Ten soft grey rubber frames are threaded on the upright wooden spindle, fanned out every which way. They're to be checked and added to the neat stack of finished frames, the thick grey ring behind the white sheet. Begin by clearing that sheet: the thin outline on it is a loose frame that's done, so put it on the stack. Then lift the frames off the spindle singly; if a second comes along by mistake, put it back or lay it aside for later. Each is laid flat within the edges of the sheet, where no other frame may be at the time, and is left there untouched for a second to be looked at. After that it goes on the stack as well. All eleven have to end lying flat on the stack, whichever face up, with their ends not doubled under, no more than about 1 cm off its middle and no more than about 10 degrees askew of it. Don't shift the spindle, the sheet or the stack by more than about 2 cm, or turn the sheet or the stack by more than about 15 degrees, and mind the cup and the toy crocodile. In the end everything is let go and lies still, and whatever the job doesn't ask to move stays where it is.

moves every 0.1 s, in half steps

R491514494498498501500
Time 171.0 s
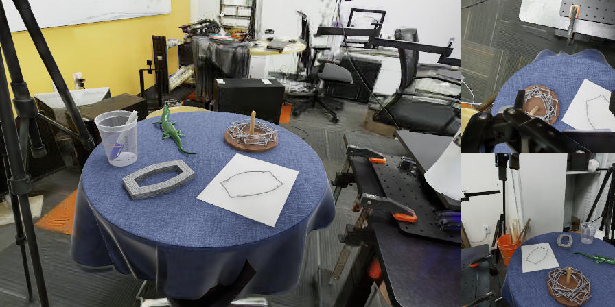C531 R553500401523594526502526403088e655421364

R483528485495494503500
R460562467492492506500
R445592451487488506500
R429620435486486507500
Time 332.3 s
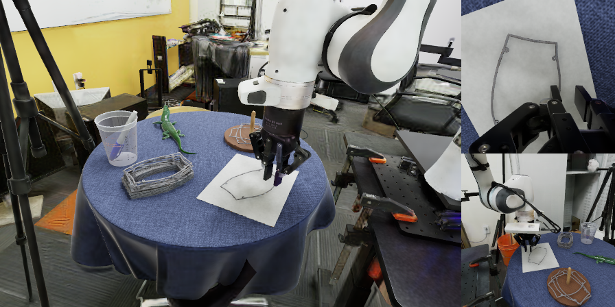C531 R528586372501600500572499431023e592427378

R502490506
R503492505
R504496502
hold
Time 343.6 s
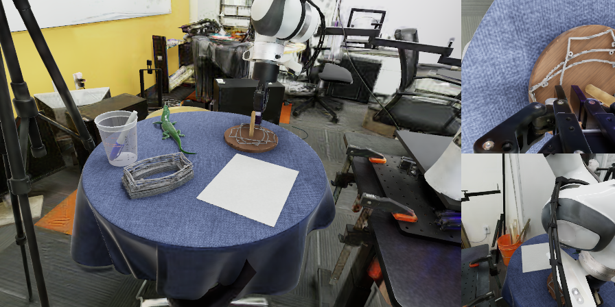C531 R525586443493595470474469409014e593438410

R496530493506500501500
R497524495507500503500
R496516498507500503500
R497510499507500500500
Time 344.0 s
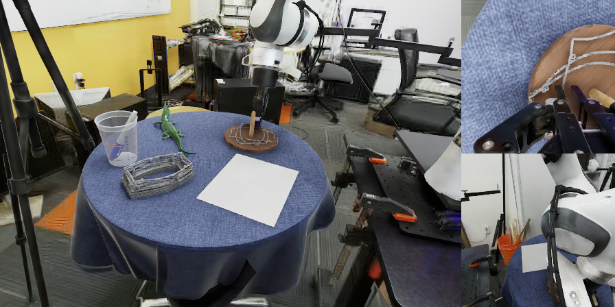C531 R525589442493595470474469409014e592439411

R498506501507500500500
R498504501507500500500
R499504503507500500500
R499504503507502500500
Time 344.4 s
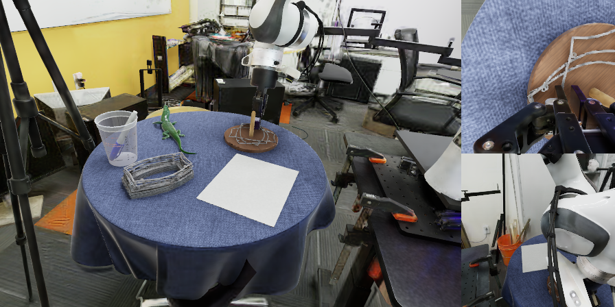C531 R524589442493595470475469408014e591439411

R501504502
R506504501
R507502500
R507500500
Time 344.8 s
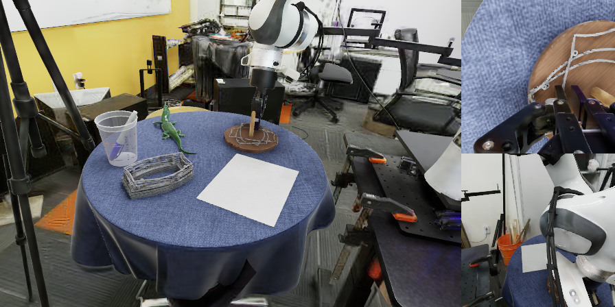C531 R524589442492596472475471408014e591439410

R507500500
R507500500
R507500500
R507500500
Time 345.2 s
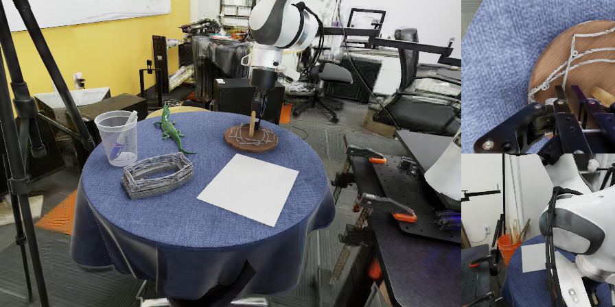C531 R524589442492596473474472408014e591439410

R507500500
R504500499
hold
hold
hold
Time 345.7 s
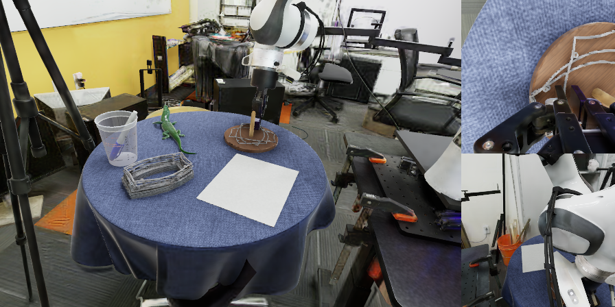C531 R525589443492596473474472408014e591439410

R503500498500498500486
R503500498500498500486
R502500499500498500490
R494496499
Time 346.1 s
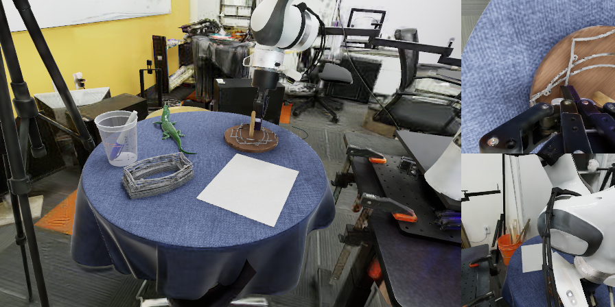C531 R526590442493596473473472408002e591439410

R494486499
R496476498
R496450498
R496426498
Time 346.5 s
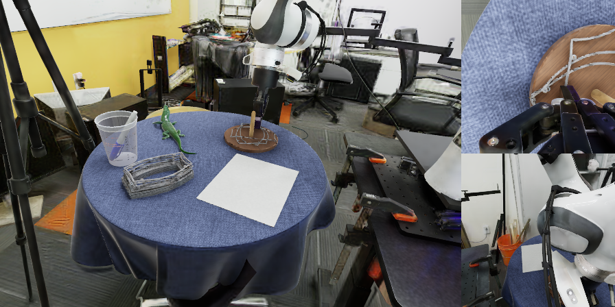C531 R525588443492596473474472408002e592438408

R498394497508498497498
R501372494515498494498
R504368492528500491498
R508370490535500488498
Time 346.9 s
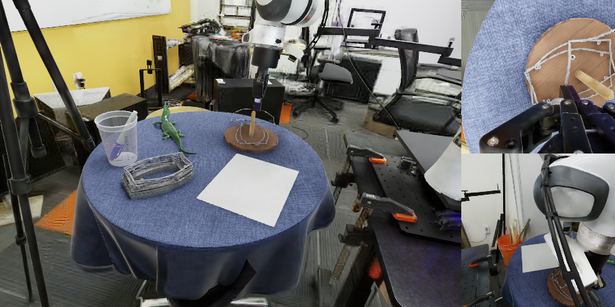C531 R523573444494598482474481405002e597430400

R511400488534500486498
R513426491533502488498
R514458495522502493498
R511480502513502494498
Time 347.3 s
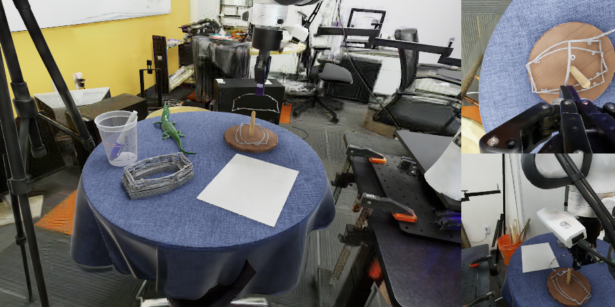C531 R524562441499600496474496404002e603424391

R508492509508502497498
R503496512
R501496512
R497494509
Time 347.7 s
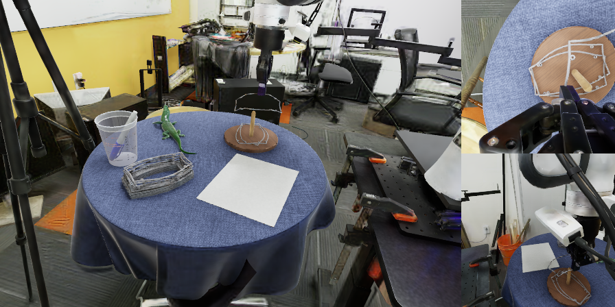C531 R526562442500600498473498404002e604424390

R496494508
R495494503
R497496502
R497496502
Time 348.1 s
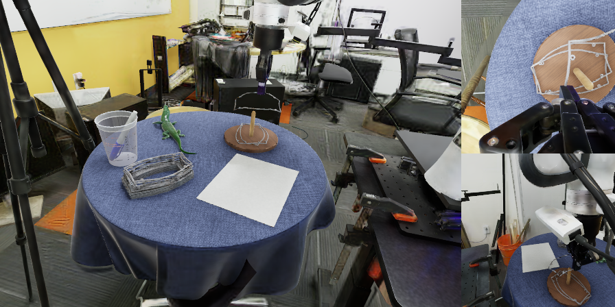C531 R525561442500600499473499404002e604424390

hold
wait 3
R496502483500490500498
R492502467500480500498
R484502424498466501498
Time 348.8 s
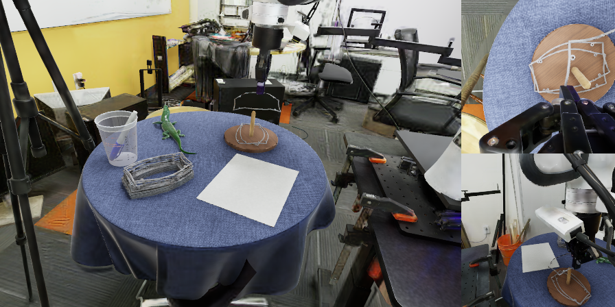C531 R524561440500600500477500403002e604424389

R478502386497454499498
R477506352498444501498
R476508333498438501498
R481532334499436503498
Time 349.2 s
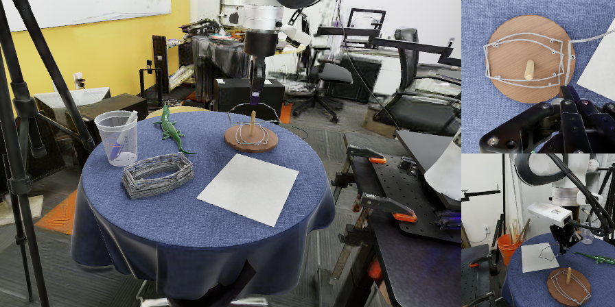C531 R518562419501600499504499400002e603423384

R484554341501434502498
R488586358500436500498
R487610371500440500498
R485624396497448499498
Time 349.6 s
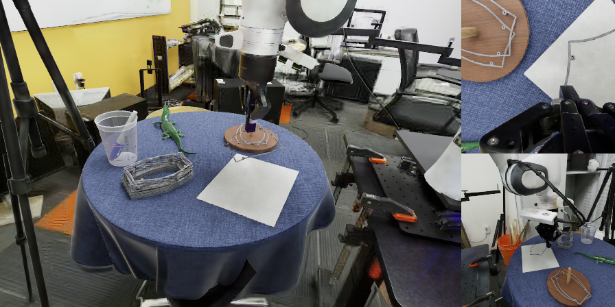C531 R516572396500600501534501406002e598425382

R486630415496456501498
R488612447494470499498
R490592471497482499498
R487566492497492499498
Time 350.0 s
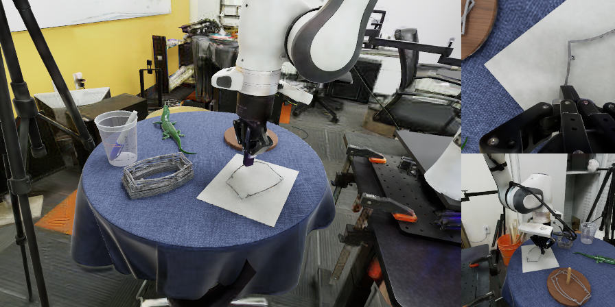C531 R516587387501600500548499412002e587431384

R487548502
R488530503
R489520502
R489514502
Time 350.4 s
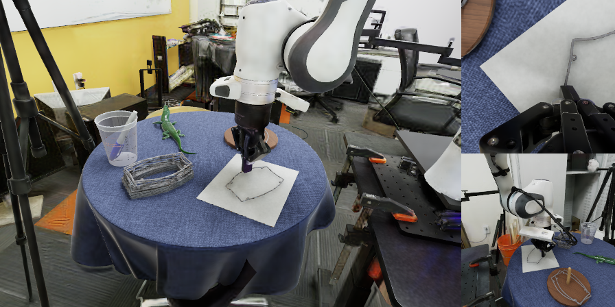C531 R515591387501600499548499412002e583434385

R489512502
R491510501
R493508500
R497506499500498500521
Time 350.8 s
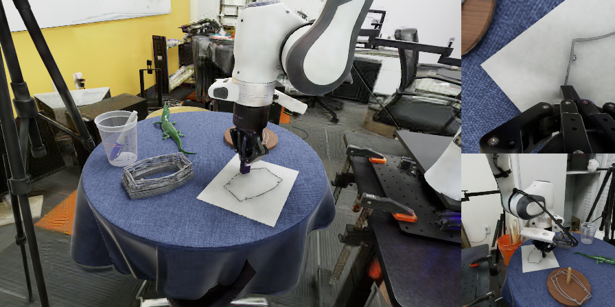C531 R514592387501600499548499412003e582434385

R498502501500498500521
R500500500500498500518
R502498499500500500509
R506480498
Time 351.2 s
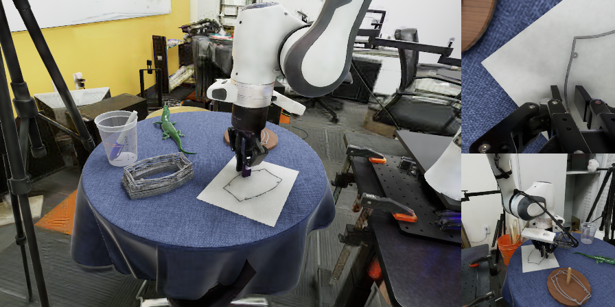C531 R514593387500600499548499412023e582435385

R508464497
R535452469500494500500
R565444439500490500500
R589452420501484497500
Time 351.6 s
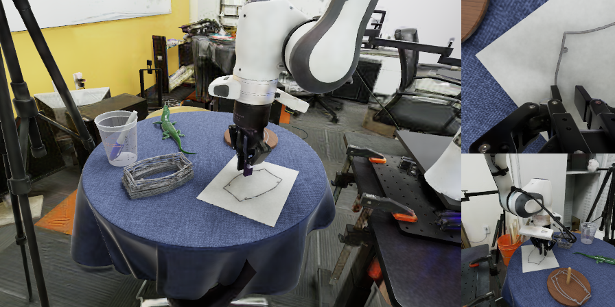C531 R515590383500600499551499414023e584433384

R602460416501480497500
R585470437502480499500
R568476458500480500500
R546480483500486500500
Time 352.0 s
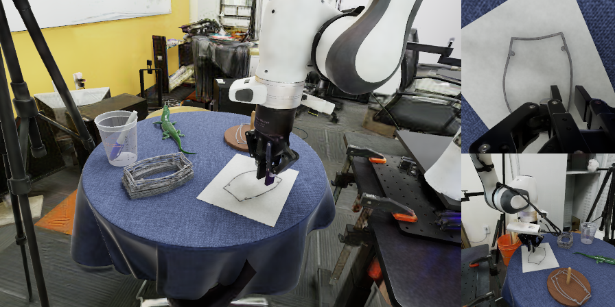C531 R525587373501600499559499419023e590428379

R529484497500492500500
R521486503
R517488503
R517488503
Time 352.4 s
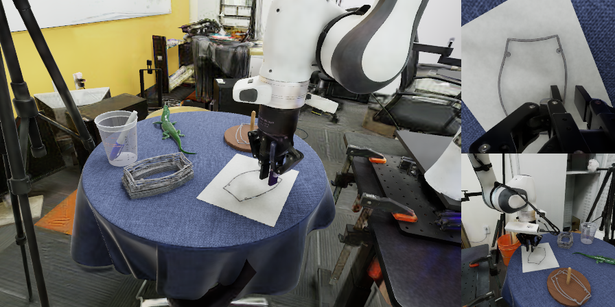C531 R526587372501600499561499421023e591427379

R517488503
R516488502
R511490502
R507494500
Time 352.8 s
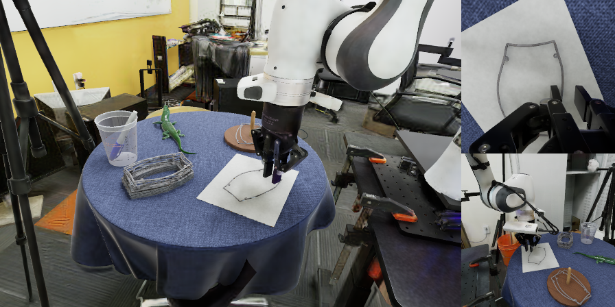C531 R528585372501600499562499421023e593426379

R503496501
R501500497
hold
R499504498
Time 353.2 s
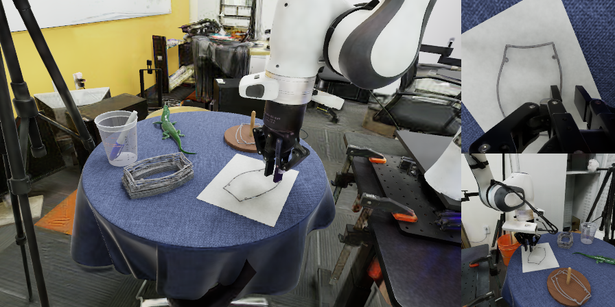C531 R529585372501600499562499421023e594426378

R497504499
R497504499
R497504499
R497504499
R497504499
R497504499
R500516500500496500500
R504530502500490500500
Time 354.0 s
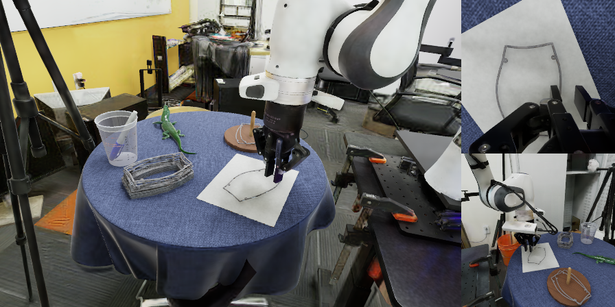C531 R529585372501600499562498422023e593426379

R502542503500488500500
R501548504501486502500
R498544504501490502500
R494536502503492501500
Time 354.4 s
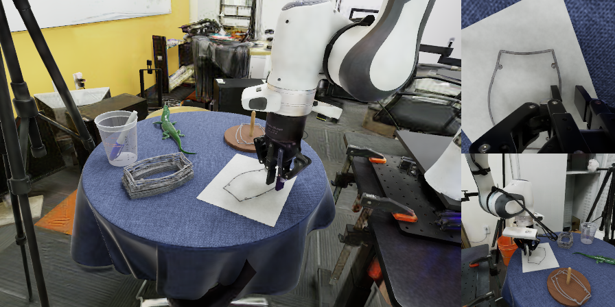C531 R531591373501600498565498424023e589429380

R489524502
R487514502
R488506503
R489504502
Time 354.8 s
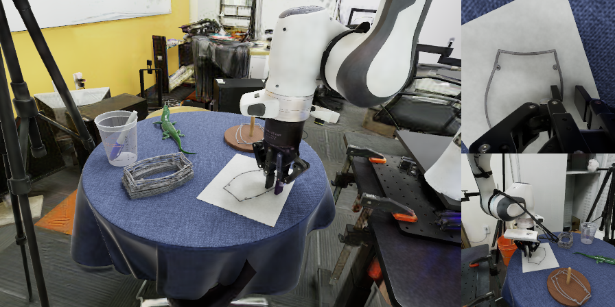C531 R530593373502600498567497426023e586430380

R491502504
R494502502
R496502501
hold
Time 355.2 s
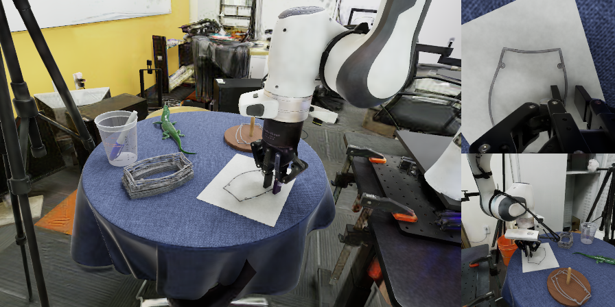C531 R529593373501600499567499426023e586431380

hold
hold
hold
hold
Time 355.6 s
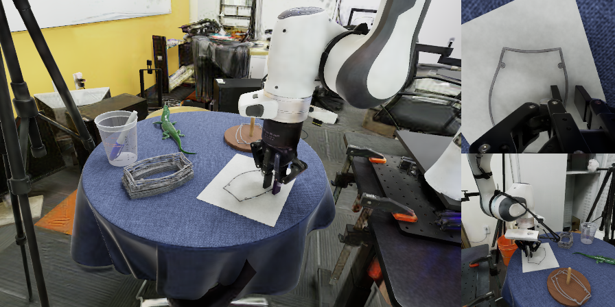C531 R529593373501600500567499426023e586431380

R502502499500500500477
R503502501500500500477
R502502499500500500481
R503502498500500500491
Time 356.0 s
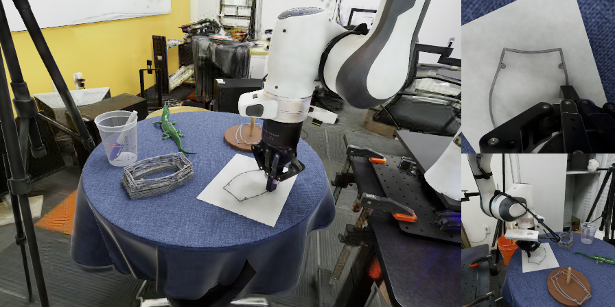C531 R529593373501600500567499426002e586431380

R502484496
R502468496
R501428497
R502390499
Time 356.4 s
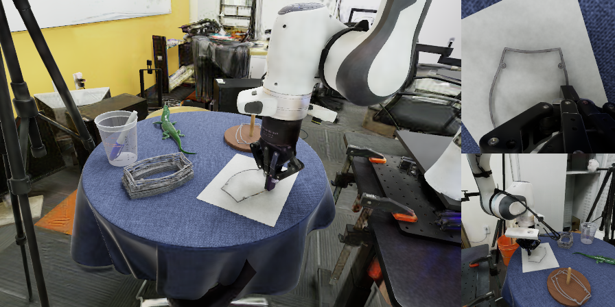C531 R527590372500600499567499425002e588430379

R463374506501502497498
R427370511
R381406506
R346446501498500497498
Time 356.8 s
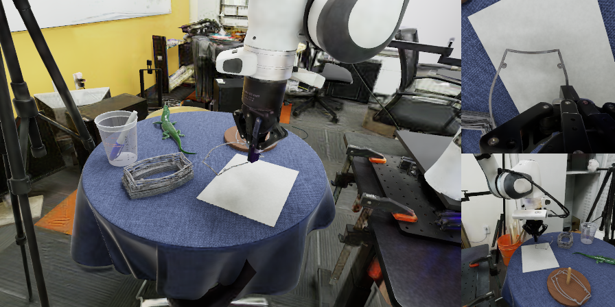C531 R514573373498600502566503425002e596425377

R324482494496502493498
R312508490494502492498
R328526489494502492498
R347532492496502491498
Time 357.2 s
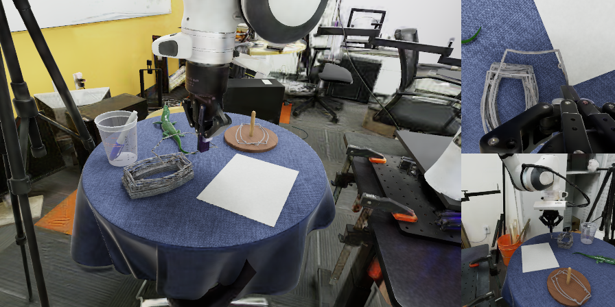C531 R488570372497600500565502424002e584432380

R394536497497502492498
R431534498500502493498
R466530499500500493498
R486524497500500493498
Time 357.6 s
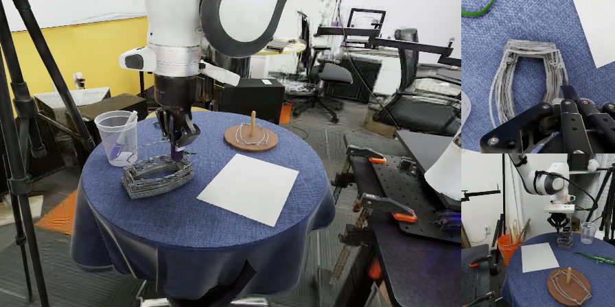C531 R477576372498600499564501423002e574440382

R496518498
R499516498
R502514499
R501514497
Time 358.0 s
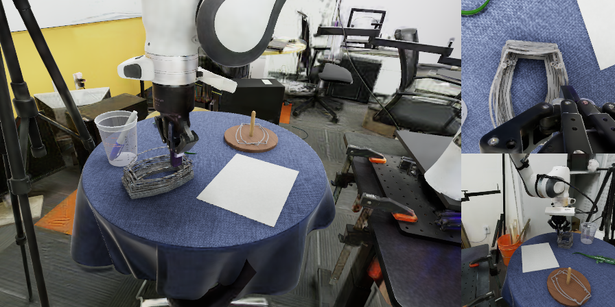C531 R477580372500600499564499423002e572443383

R501516497
R498516497
R498514497
R496514498
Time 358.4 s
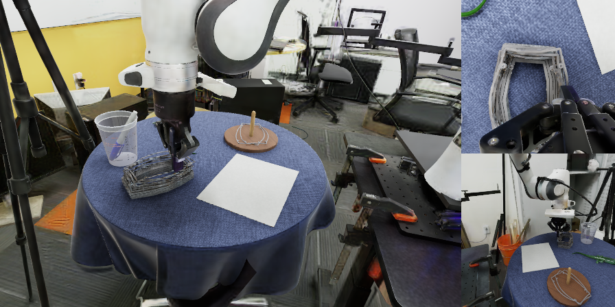C531 R478582372501600499564499423002e571444383

R493508497
R493504497
R493500497
R495496496
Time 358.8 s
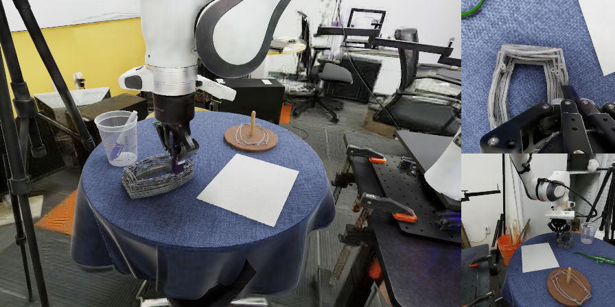C531 R477584372501600499564499423002e570445383

R495496496
R495496496
R496498498
hold
hold
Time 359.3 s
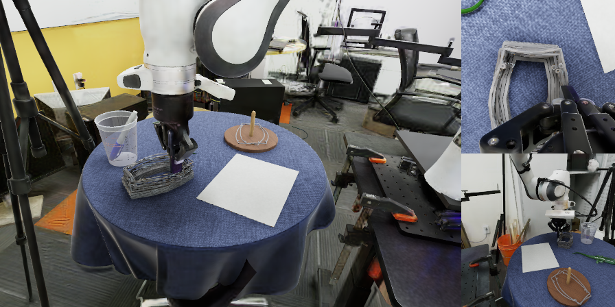C531 R477583372501600499564499423002e570445383

hold
hold
hold
hold
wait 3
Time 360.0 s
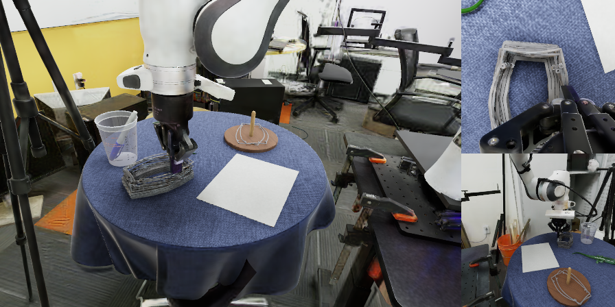C531 R477584372501600499564499423002e570445383

R503498501500500500514
R503498501500500500512
R503498501500500500510
R502498499
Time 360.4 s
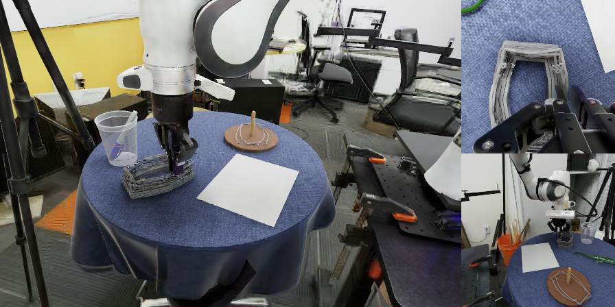C531 R477584372501600499564499423014e570445383

R502484499
R502470499
R514440510500496500500
R530414519502492499500
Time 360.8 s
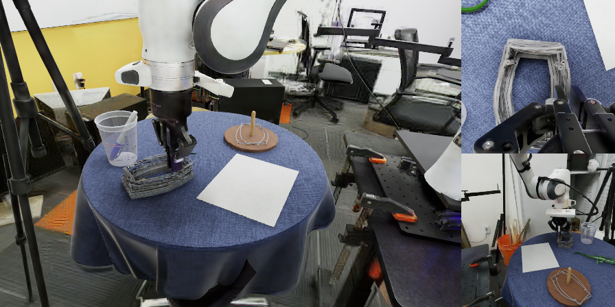C531 R476582373500600500564500423014e570445382

R569404548501486497500
R607404572499480496500
R642420595501472494500
R662436607503468493500
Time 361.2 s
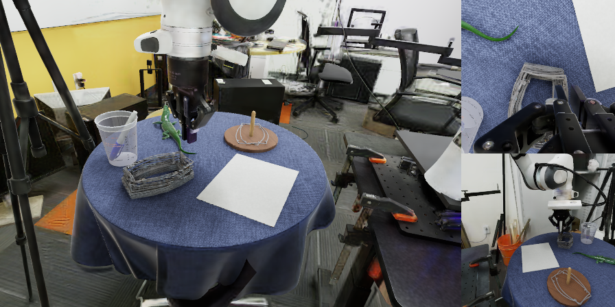C531 R485569385501600502572501431014e582435384

R671452606503464493500
R671462602504462495500
R668474598503460498500
R663482597503458501500
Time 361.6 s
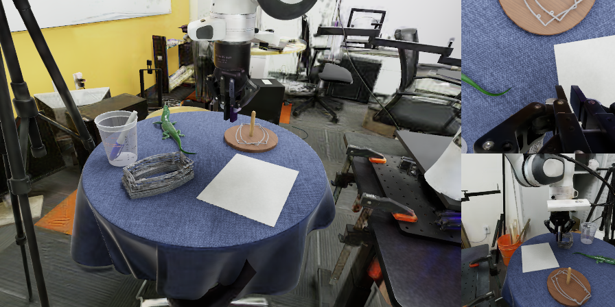C531 R504565401505600505582499443014e595427385

R650490589503458501500
R636492582504460499500
R606494561504464502500
R581494544504466502500
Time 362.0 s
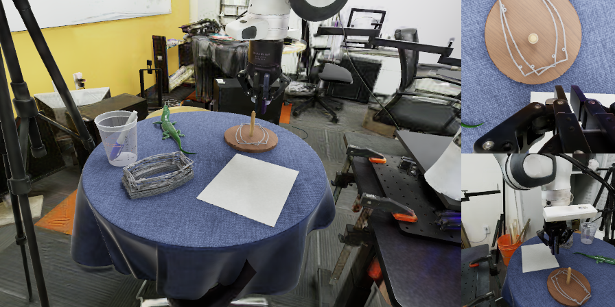C531 R525564416505600507593498462014e606422383

R557494527504470502500
R543494517506472501500
R528494510504480502500
R522494507504486502500
